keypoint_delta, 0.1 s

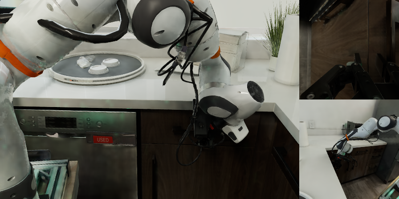R 181 571 917, -35 79 51, 5 -53 85, 27. Camera 667, 0 40 91, 100 0 0

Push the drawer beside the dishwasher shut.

R510501525501502500501495507
